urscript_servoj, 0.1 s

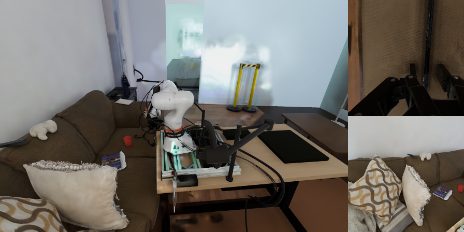R joints -87 87 14 -59 -27 143 26, 145 -673 45, -4 1 -100, 100 0 -4, 35. Camera 77 950 992, -8 -90 -43, -100 9 0
servoj([-1.5176, 1.5214, 0.2439, -1.0284, -0.4763, 2.4943, 0.4482])
rq_move(153)

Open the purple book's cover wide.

servoj([-1.5353, 1.3664, 0.2440, -1.2269, -0.4952, 2.5316, 0.4924])
rq_move(155)
